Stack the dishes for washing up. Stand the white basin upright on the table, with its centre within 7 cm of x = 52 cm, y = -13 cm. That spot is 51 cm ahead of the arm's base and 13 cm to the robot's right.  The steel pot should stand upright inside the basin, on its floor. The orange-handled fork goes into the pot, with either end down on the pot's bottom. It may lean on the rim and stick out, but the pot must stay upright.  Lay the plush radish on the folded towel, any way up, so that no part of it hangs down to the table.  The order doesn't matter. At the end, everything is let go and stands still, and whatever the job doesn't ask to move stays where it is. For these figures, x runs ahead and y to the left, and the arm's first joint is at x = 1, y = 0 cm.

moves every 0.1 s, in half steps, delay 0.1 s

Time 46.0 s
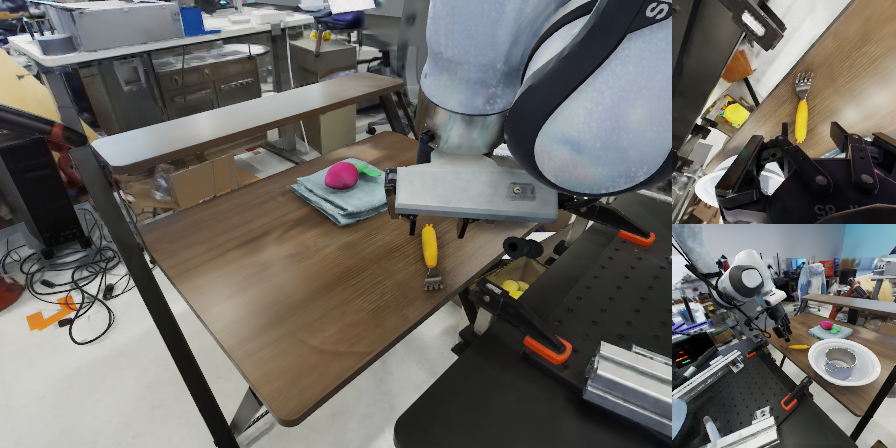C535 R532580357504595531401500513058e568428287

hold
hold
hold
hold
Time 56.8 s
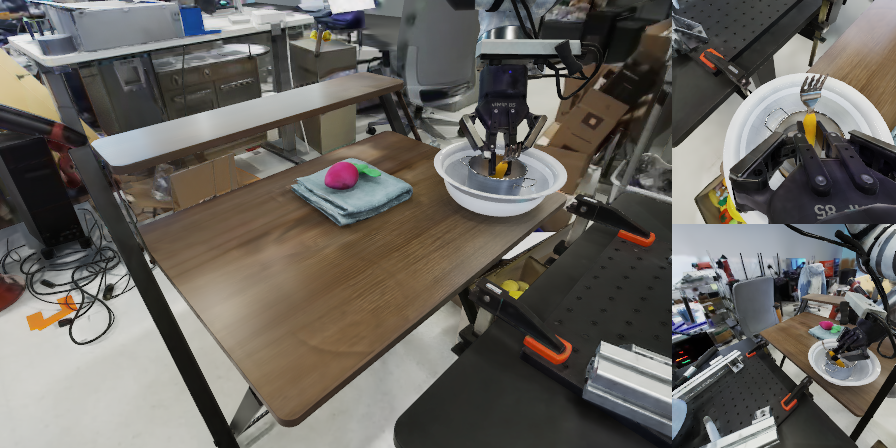C535 R566579395492579439401500513019e583449344

R501500497499500498517
R501500497499500498509
hold
hold
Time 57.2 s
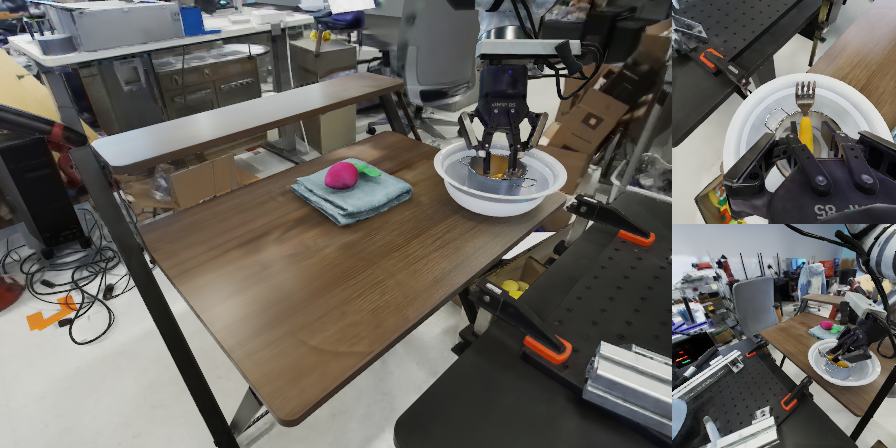C535 R566579395492579439401500513036e582449344

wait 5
R505480513
R507460528
R509420545500500500540
R513388557500500500540
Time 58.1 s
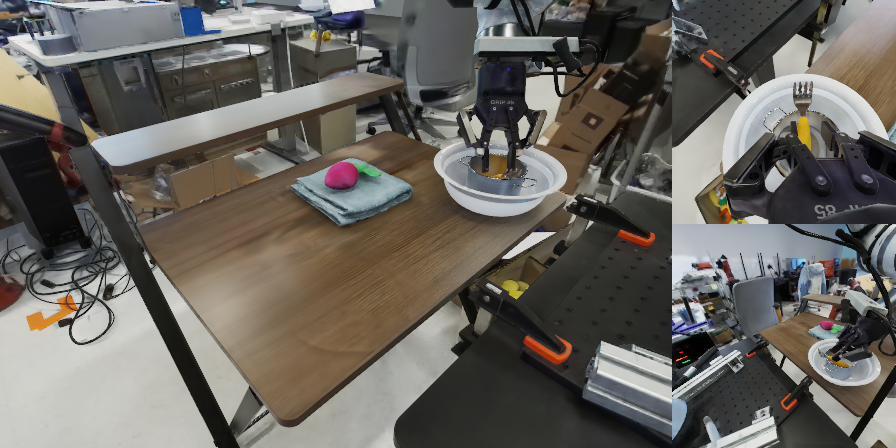C535 R565577397492579439401500513038e583449344

R515370540500500500540
R512362518500500500538
R510386501500500500529
R508414493500500500520
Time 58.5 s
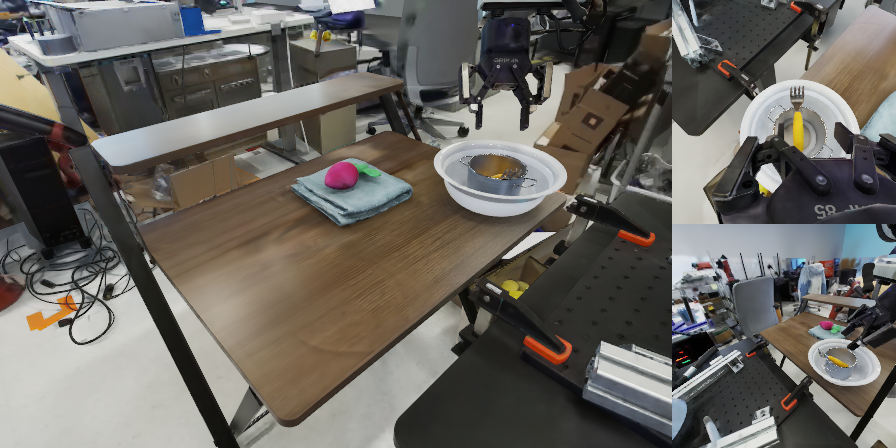C535 R566561403492579439401500513071e586445344

R509448491499500498511
R512474489
R513488491
R513494491
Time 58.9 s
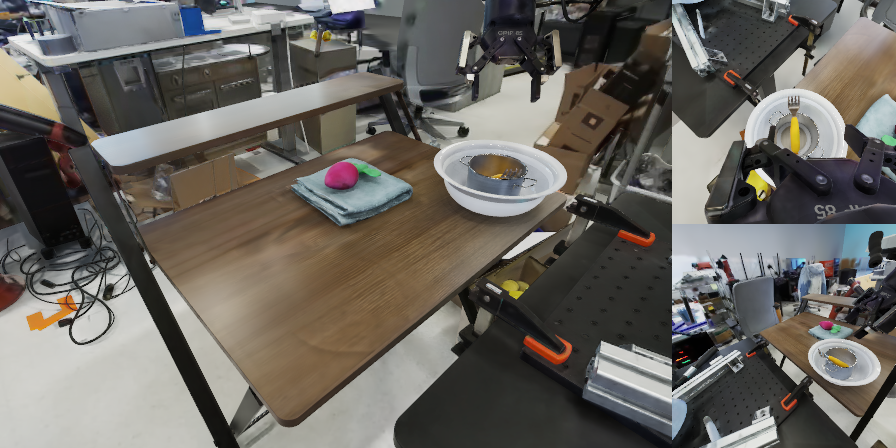C535 R565553403492579439401499513087e588441342

R513494491
R513494491
R510494492
R508492493
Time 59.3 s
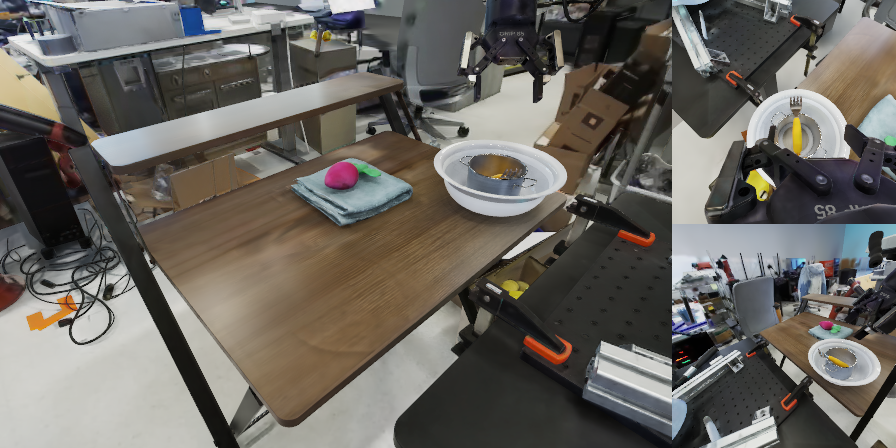C535 R566554403493579439401501513087e588441342

R504492495
R503492496
R499494498
hold
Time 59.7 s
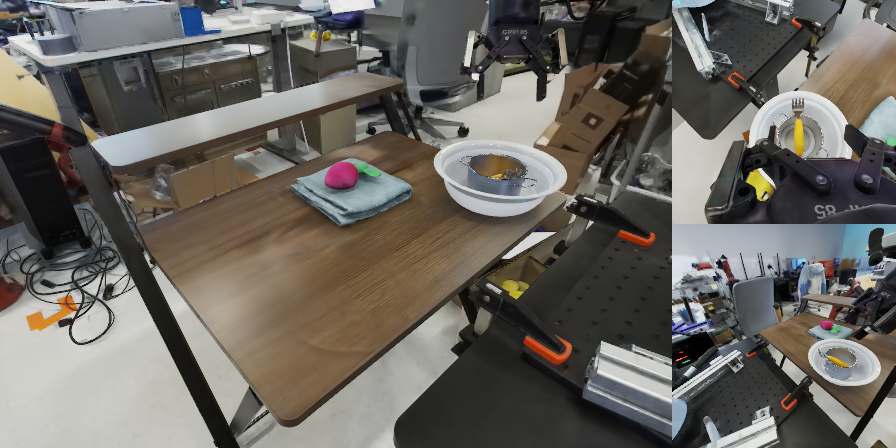C535 R567553402493579439401501513087e588440341

hold
hold
R499504503
R499504503
